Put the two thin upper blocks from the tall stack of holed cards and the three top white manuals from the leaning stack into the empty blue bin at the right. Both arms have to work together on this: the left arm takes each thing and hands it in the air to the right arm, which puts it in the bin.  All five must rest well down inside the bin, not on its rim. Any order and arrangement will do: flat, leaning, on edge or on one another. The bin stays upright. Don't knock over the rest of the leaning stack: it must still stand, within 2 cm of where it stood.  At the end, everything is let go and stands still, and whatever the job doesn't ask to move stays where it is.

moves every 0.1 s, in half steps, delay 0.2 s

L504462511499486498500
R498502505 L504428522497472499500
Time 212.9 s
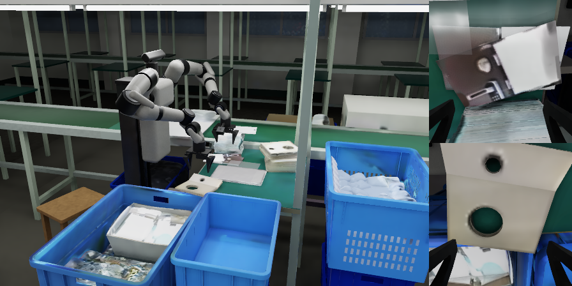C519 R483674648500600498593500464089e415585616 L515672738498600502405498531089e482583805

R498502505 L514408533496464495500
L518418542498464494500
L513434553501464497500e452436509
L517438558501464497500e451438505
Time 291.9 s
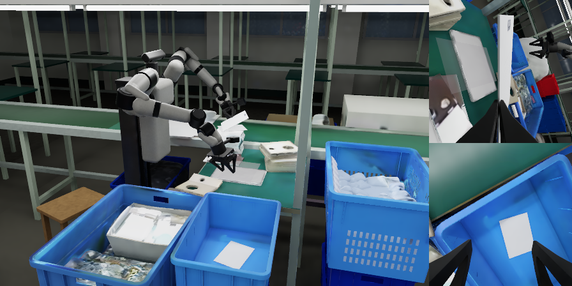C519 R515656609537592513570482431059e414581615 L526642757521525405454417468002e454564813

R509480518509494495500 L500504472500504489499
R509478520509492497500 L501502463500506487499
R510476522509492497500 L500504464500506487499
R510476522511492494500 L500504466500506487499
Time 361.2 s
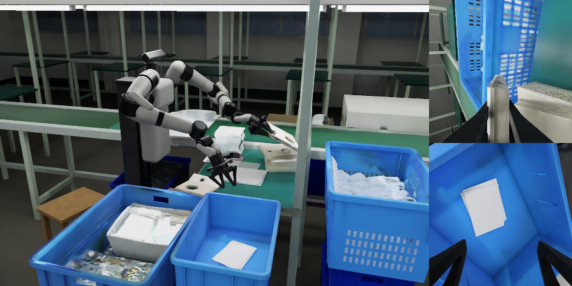C519 R516666593543587476562452437070e417586615 L573645686579550464449586507016e501608778

R509484524504486492500 L484504497492510507490
R508484523504486492500 L483502495491510505490
R509486524504486492500 L483504495491508505490
R508486523502488493500 L484506497491508505490
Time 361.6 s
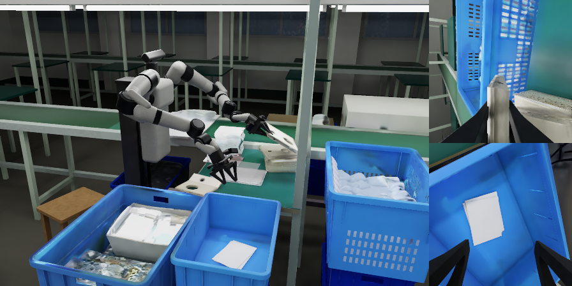C519 R518663598549585483565451442064e415585615 L569644685575549456448585506016e500609781

R507486525502488493500 L483506495491510505490
R510486526504486492500 L483504495491510505490
R511484524504486492500 L483504495491510505490
R508486521502486493500 L483504495491510505490
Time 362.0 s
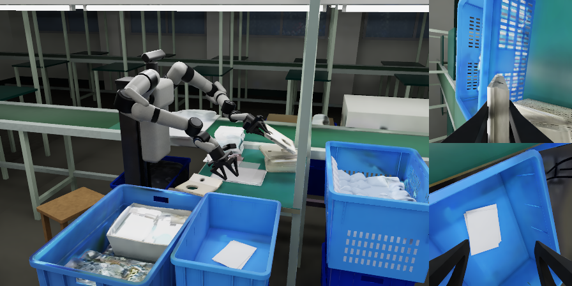C519 R519661603553584489568450446064e413583615 L567644684572548449447585506016e499609784

R511484524501486491500 L483506495492508507490
R511484524501486491500 L483506495492508507490
R511484524501486491500 L483504494491510505490
R510484522502486493500 L483504495491510505490
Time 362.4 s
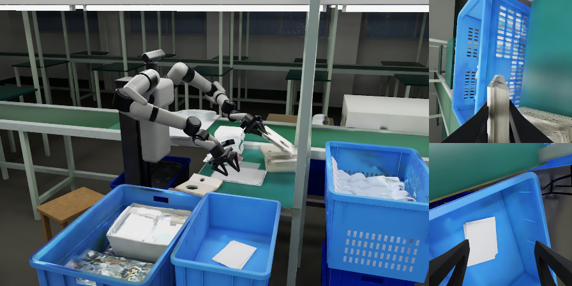C519 R521658608558582496570448451064e412582615 L564644683567547443445584505016e497610787

R509484520502486493500 L486504497491510505490
R508484523502486493494 L485504495491510505490
R511484524501486491494 L483504494491510505490
R511482524501486491500 L481504494489510506490
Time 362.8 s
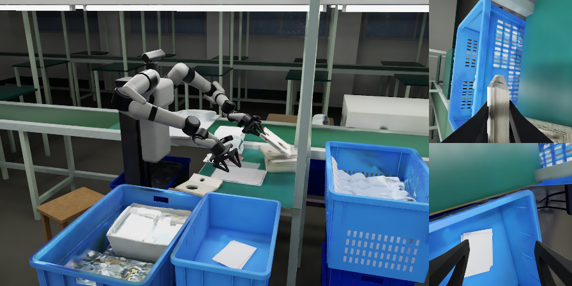C519 R522656614561579504572446456063e411581615 L561644682562545435444583505016e496610790

R513482523501486491500 L483502494489510506490
R512482521501486491500 L485502495491510505490
R512482521501486491500 L483502495491510505490
R510484522502486493500 L483504494492510507490
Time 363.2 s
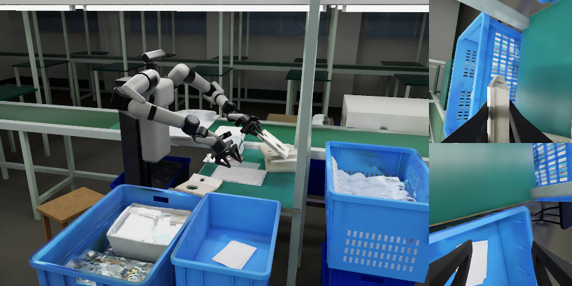C519 R524652620565575513573443463059e410581616 L557644680555542428443582504016e494611792

R510484522502486493500 L483504494492510507490
R510484522501486491500 L483502494491510505490
R509488520502486493500 L483504495491510505490
R509488520502488493500 L483504495492510507490
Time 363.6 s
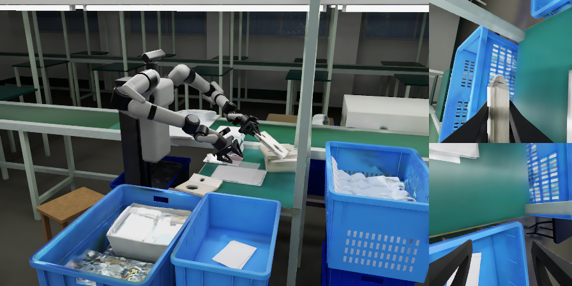C519 R526649625567571521574440469059e410581615 L554644679549539422442581504016e493611793

R510486522502486493500 L483504495492508507490
R510486522501486491500 L486504497491508505490
R510486522501486491500 L484506497491510505490
R511488519502488493500 L486504497492510507490
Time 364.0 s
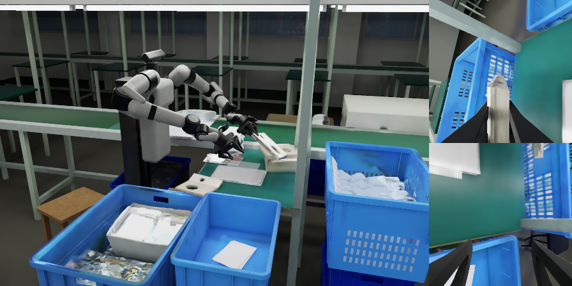C519 R527646630568568529574437474059e410581615 L550643677543536417441580504016e493612794

R513488519504488492495 L489506498492508507490
R514488520504486492495 L488504496492510507490
R510490522502486493500 L483506495492510507490
R510490522502486493500 L484508497492510507490
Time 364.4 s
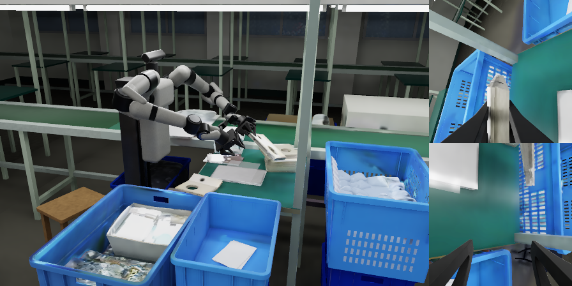C519 R529643635568564535573435478055e411582615 L548643676537532413440580504016e492612795

R511490519502486493500 L486506497492510507490
R514496520502486493500 L488504496492510507490
R515500522502486493500 L485504495492510507490
R516500526504486492500 L483504495492510507490
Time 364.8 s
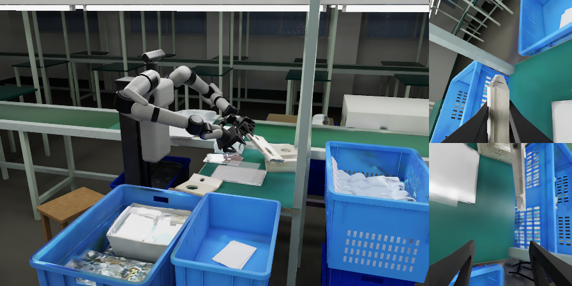C519 R531641640567560544571431485054e414585615 L544643675529528409438578504016e491614796

R517500524503486490500 L482506496492512507490
R515500518502488493500 L485504495492510507490
R516508515502490495500 L487502494492508507490
R518512515500488494500 L485500493492508507490
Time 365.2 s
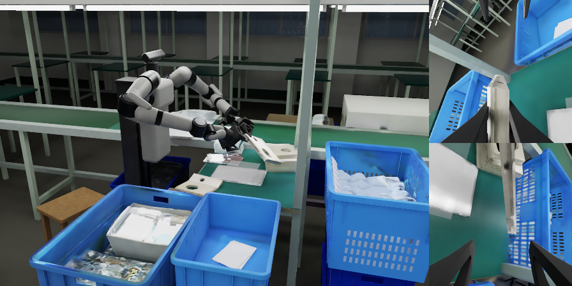C519 R533641646565555552569428489054e417589614 L541644674522525406437577505016e491615796

R521518518502488493500 L485500493491510505490
R520518518502488495500 L485502493491510505490
R519516517502490495500 L487502494492508507490
R518514515502490495500 L487502494494508507490
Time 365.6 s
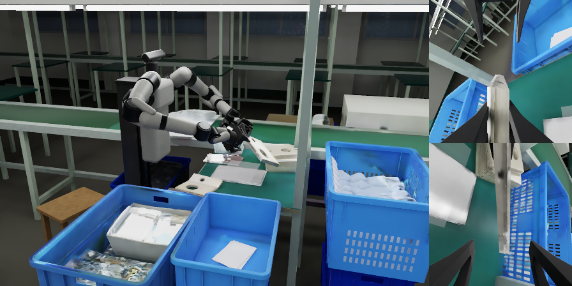C519 R536643649563552558567426493054e421594614 L539644673516520403436577505016e491617795

R512510509500494496500 L492500495496506506490
R512512509 L493496494
R512510509 L493494492
R514510510 L492494490
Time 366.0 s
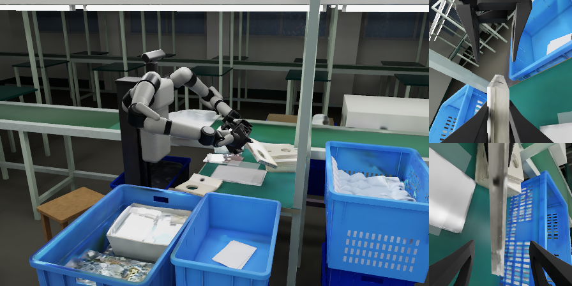C519 R538645652561550561566425496054e425598615 L537644673513519403435576506016e491618795

R514512503 L487490488
R513514500 L487490488
R513512501 L490490489
R511510500 L493490492
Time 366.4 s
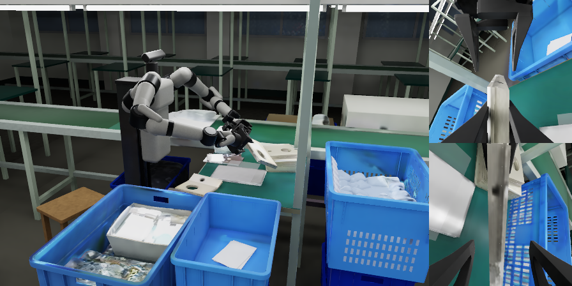C519 R540646654561549562565424496054e426600615 L536644672513519403435575506016e491618795

R510508498 L491490493
R510510498 L490492491
R510510498 L490492491
R511510500 L490490491
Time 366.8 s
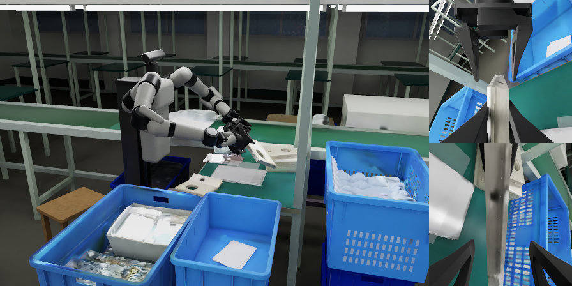C519 R542647656561549562565424496054e428601616 L536643671513519403435575506016e491618794

R510510498 L493488492
R510510498 L493490492
R510510498 L493490492
R510512498 L490490491
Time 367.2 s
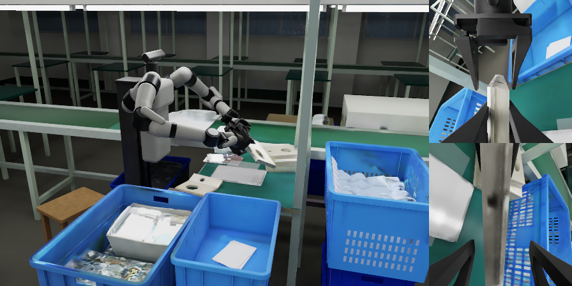C519 R543648657561549562565424496054e429602616 L535642670513520403435575506016e491618794

R511512500 L490490489
R511510500 L490490491
R509506497 L493490492
R506506493498502501460 L493492494
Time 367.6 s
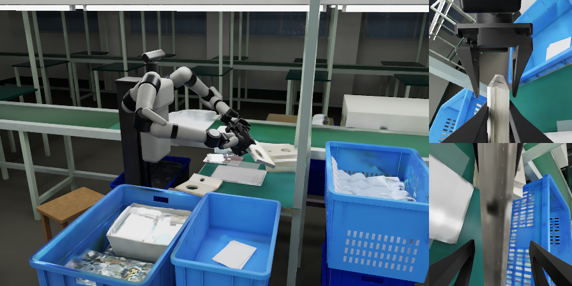C519 R544649658561549562565424496054e430603617 L534642670513519403434575506016e491618794

R505506492498502501460 L496494495
R504504492498502501460 L496494495
R506502493499502498480 L492496495
R505502492499502498484 L492496495
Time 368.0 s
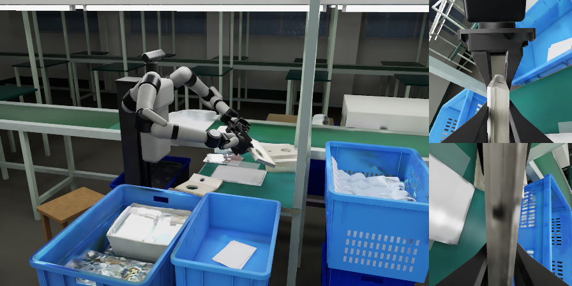C519 R544650658560550562566425497017e430604617 L534641669514519403435576505016e491618794

R505502492499502498484 L492496496
R504500492499502498484 L492496495
R504500492 L492496495
R504500492 L492496495
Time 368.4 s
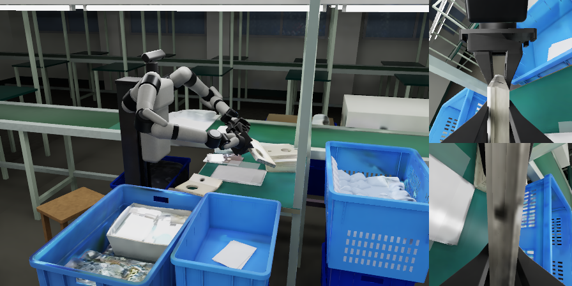C519 R544650658561550562566425496016e430604617 L535641669514519403434575505016e491618794

R504500492 L492496495
R502500493 L490496495
R502500493 L490496497
R502500495 L490496497
R502500495 L490496497
R502500495 L490496497
R502500495 L490496497498502501521
R502500495 L490496497498502501521
R502500495 L490498497498502501519
R503494501 L508512504
R503492503 L510512505
R503492501 L508508504
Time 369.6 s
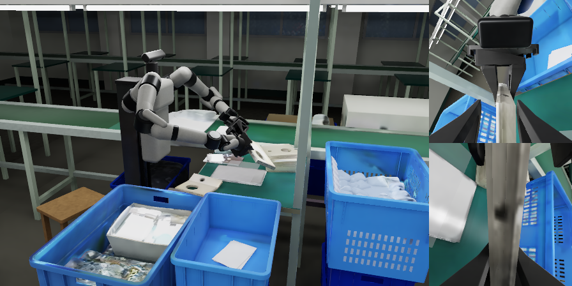C519 R544652657561551561566425496016e430605617 L532639668512516402435575505035e491618794

R501492502 L503506503
R502496489 L502502512501500502510
R502502476498502501490 L502500523503498501510
R502506470 L500498530502498499506
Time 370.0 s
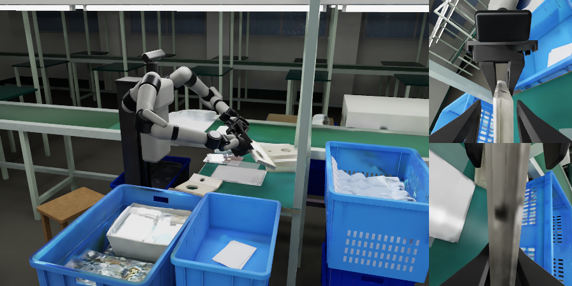C519 R544651657561550561566425496016e430604617 L533639668512517402434575505037e491618794

R497508475 L496494529
R499508473 L498492529
R498508477501500504490 L498494529500500500500
R497510480 L499494526
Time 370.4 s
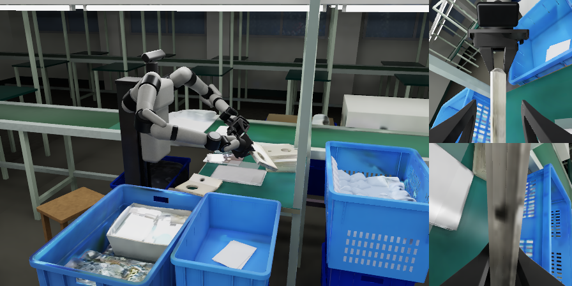C519 R545651650562551559565424496016e430604617 L533640674513518403434575506044e490614798

R493506481500502504490 L502496523504496500500
R490504478498506505490 L506498521507492502500
R487504475498508507490 L508498521509492501500
R484502474496510508490 L509496520508492499500
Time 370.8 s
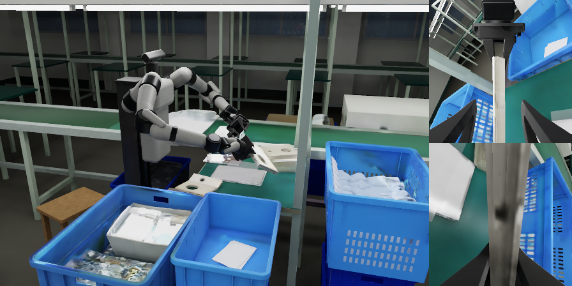C519 R545652646563552558567426495016e430604617 L533639678514520403433574506045e488611801

R485502478496508508490 L509496520506492500500
R486500480498508505490 L508498521507492502500
R487504481498508505490 L504500518507494502500
R487504481498508507490 L506498515507494502489
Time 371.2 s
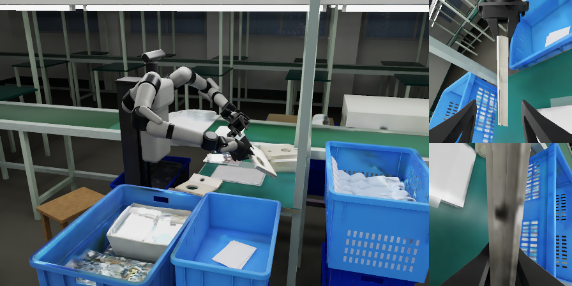C519 R543652639564556552569428493016e427601616 L536639682520526405432573506045e487607803

R486502480496508508490 L507500514509494501489
R484502478496508508490 L508502516509492501494
R483502476496510508490 L508500516509492501500
R483502476496510508490 L506502517509492501500e499468503
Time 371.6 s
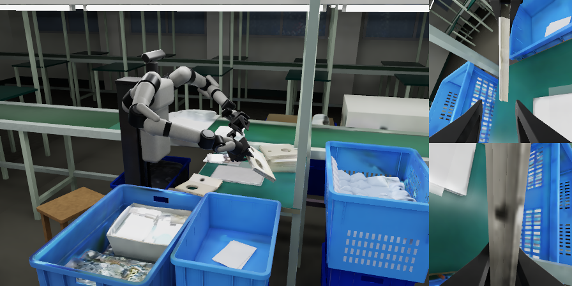C519 R541652634566560545571430490016e425597615 L538640686525532409431572506033e486602804

R484502478496510508490 L508500516509492501500e498466501
R486504486498506507490 L511494513506494500500
R486504486498506507490 L514498516506494500494
R485504482496508508490 L513500517509492501494
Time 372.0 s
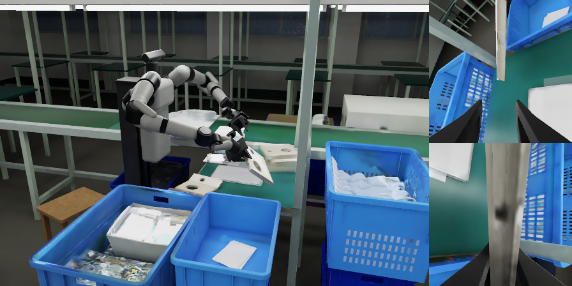C519 R539652628567564539573432487016e422594614 L538641688528537412429570507033e486598805

R483504476495510508490 L513502519511490500500
R483502476496510508490 L510498516509492501500
R482504479497510510490 L507500514509494501500
R482504479497510510490 L509502518510494503500
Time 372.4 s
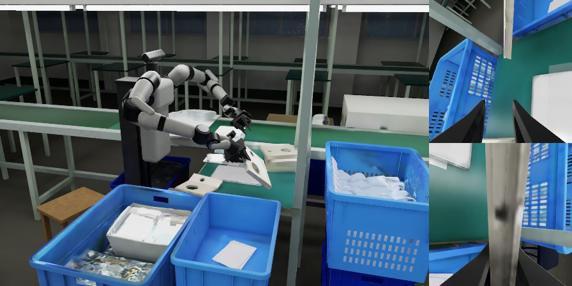C519 R537651624567567533574434484016e420592614 L542641692534542416429570506027e486595805

R486504486498506507490 L504500511507496502500e499474496
R486504486498506507490 L504502511507494502494e499474496
R483506483496508508490 L514498516508492499494
R480506475496510508490 L520496518508492499500
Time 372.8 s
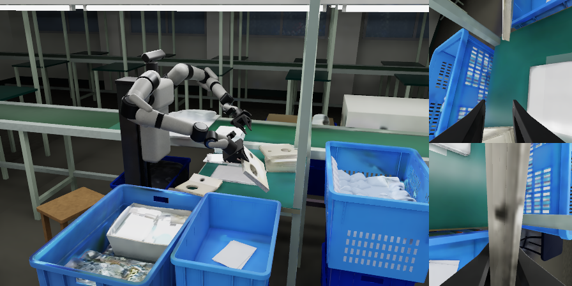C519 R535651619566570526575436480016e418589614 L542644695535549420426567508025e485592805

R480504475497510510490 L517500517509492501500
R483504476497510510490 L516504520509492501500
R484504478497510510490 L516504520509492501500
R486506486498506507490 L512504515507494502500
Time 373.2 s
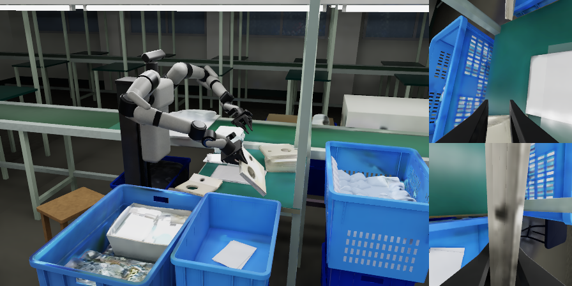C519 R533651612565574519576439477016e417587614 L546643698540553425426567507021e485590805

R484504487496506508490 L514504516507494502500
R483506483496508508490 L518506519509492501500e500482494
R481504477496510508490 L521508522509490501500e502482493
R480506475497510510490 L522504520509492501500
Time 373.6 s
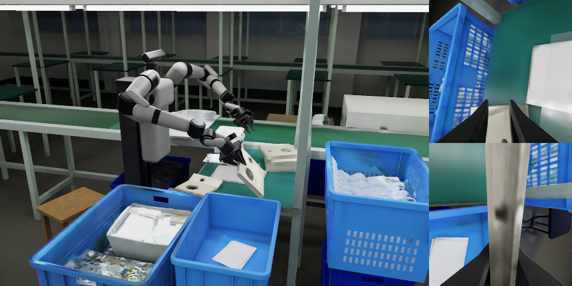C519 R531651608563576513576441474016e415585615 L549645702543557430424565507021e485588805

R481506477497510510490 L520502514509492501500
R483504476497510510490 L520506518509492501500
R486506484498508507490 L513504512506496500500
R484504487498506507490 L515504512507496502493
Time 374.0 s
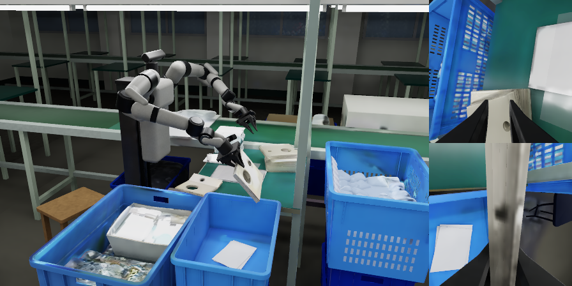C519 R529651602561579506576443470016e414583615 L553646706547562437423564506021e485586804

R483506483496508508490 L518506515507494502493
R481506477497510510490 L521508518509492501500
R483506476497510510490 L521510518509492501500
R483504476496510508490 L521508516509494501500
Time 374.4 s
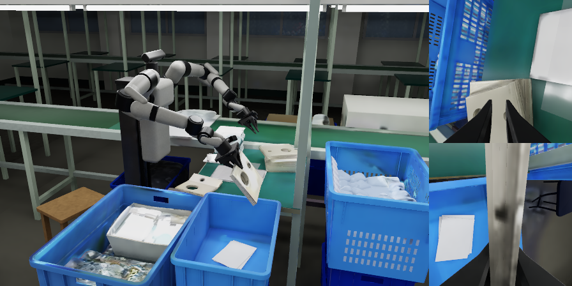C519 R527651598559581500576445467016e414582615 L556649709549566443422562506013e486586803

R482506475496510508490 L521506516507494502500
R480506475496510508490 L521504516507494502500
R481506477496508508490 L523504515508492499500
R480506475495510510490 L523504515508492499500
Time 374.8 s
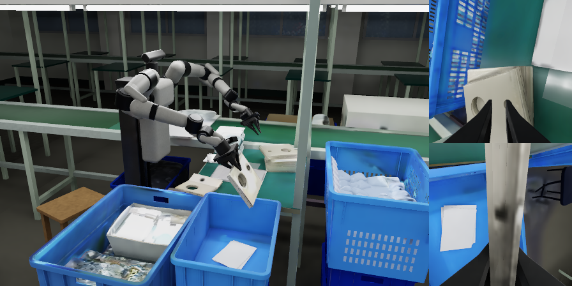C519 R525650594556583495576446463016e414581615 L560651713550570449421560505013e487587802

R481506473495510510490 L523504515509494501500
R483506470495510508490 L524504519509494501500
R483506470495510508490 L526504518508494499500
R481506471495510508490 L525504516508494499500
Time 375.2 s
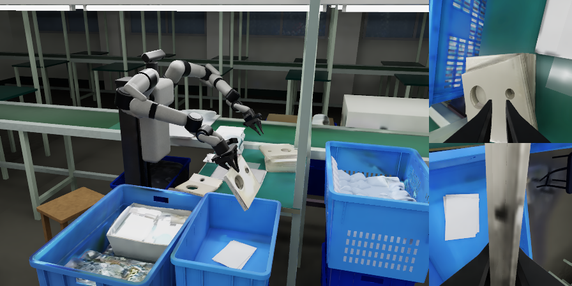C519 R522650589552585489575448460016e413581615 L564653717551574456419559504013e488587801

R481506473496510508490 L522504513508494499500
R482506475496510508490 L522502513508494499495
R481506473495510510490 L523504515508494499495
R483506472495510510490 L526504518508492499500
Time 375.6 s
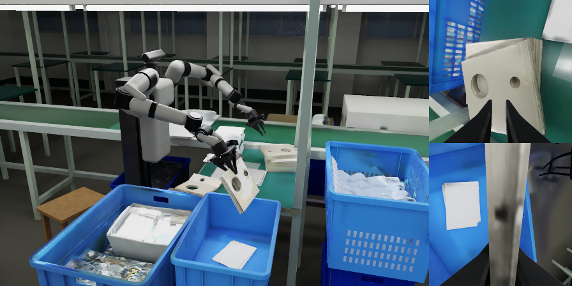C519 R520650583548586483574450456016e414580615 L567655720552576462418558503011e489588800

R483506472495510508490 L526504518508492499500
R483506472495510508490 L524502514509494501500
R483506472495510508490 L525504516509494501500
R484504474496510508490 L523502515508494499500
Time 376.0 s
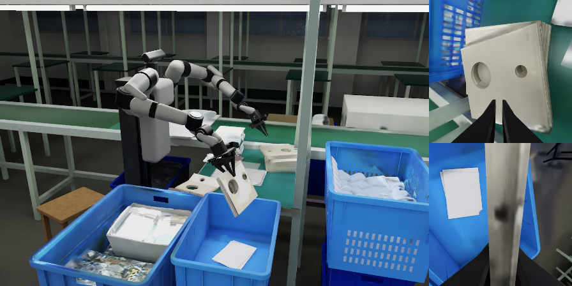C519 R517650578543587477573451452016e414580616 L572658725553579470417556502006e491589798

R488506485498506505490 L523502515508494499500
R492506495 L523504515508494499500
R494506500 L523504517508494499500
R494506500 L523506515509494501500
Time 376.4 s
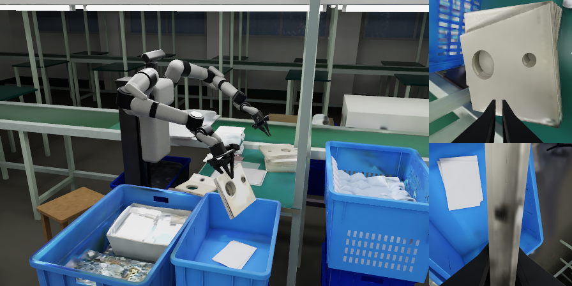C519 R516650575540588474572452450016e415580616 L576659728554581477417556501006e493590796

R493506498 L523504515511494500500
R494506500 L522504513508494499500
R496504500 L521502511506494500500
L514504510506496500500
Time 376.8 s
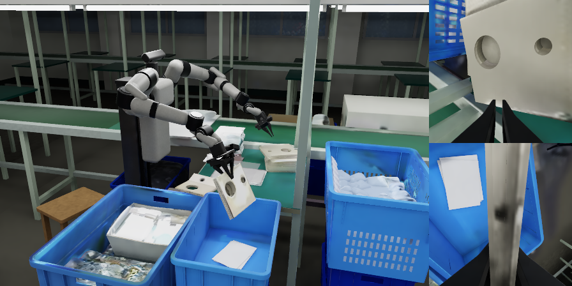C519 R516650575540588473572452450016e415580616 L580661732554582484416555500006e494591794

L514502508506498500494
L513498506506498500494
L514500510506496500500
L514502508
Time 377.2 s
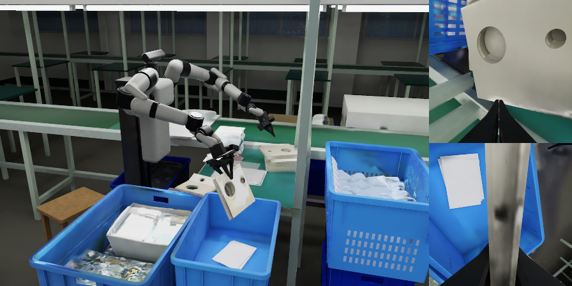C519 R515650575539588473572452450016e415580616 L583662734554584489416554499000e496592792

L512504509504498500500
L512502509504496500500
L510500505
L510498503504498499500
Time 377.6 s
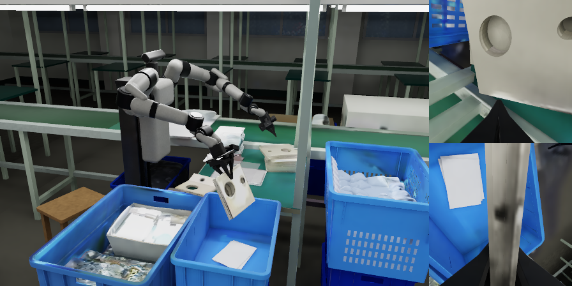C519 R515650575539588473573453450016e415580616 L585663736553584493415553497000e497592790

L509500507
L510498505504498499500
L510500503504498499500
L510500503504498499500
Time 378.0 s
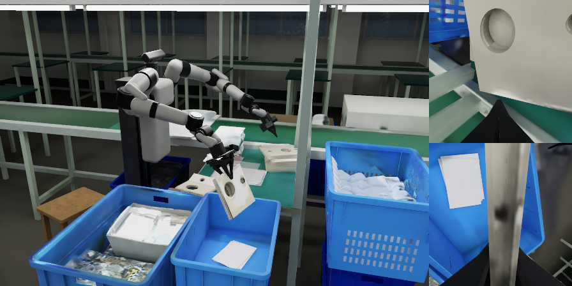C519 R515650575539588473573453450016e415580616 L586664738553584495415553497000e497593789

L510500503504500500500
L509498507504498500500
L511498507
L508500504504498499500
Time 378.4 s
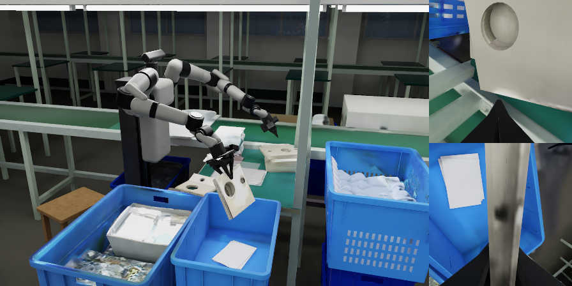C519 R515650575539588473573453450016e415580616 L588664739553585498415553496000e498594788

L508500504
L506498500
L504498500
L502496499
